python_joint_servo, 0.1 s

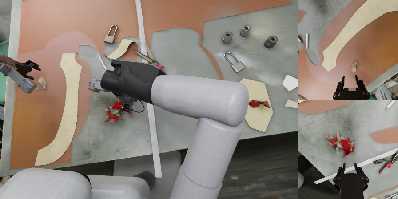R joints 119 17 -122 -99 112 64 4, 358 -26 62, 0 0 -100, 94 -34 0, 36. L joints -118 61 129 -74 -3 -31 -68, 495 430 92, 19 1 -98, -75 65 -14, 43. Camera 148 -206 852, 28 14 -95, 4 -99 -13
right.servo_j([2.070, 0.304, -2.135, -1.733, 1.946, 1.125, 0.072])
right.gripper.move(0.036)
left.servo_j([-2.063, 1.068, 2.246, -1.293, -0.052, -0.548, -1.182])
left.gripper.move(0.043)

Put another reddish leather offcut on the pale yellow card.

right.servo_j([2.097, 0.252, -2.164, -1.711, 1.990, 1.092, 0.076])
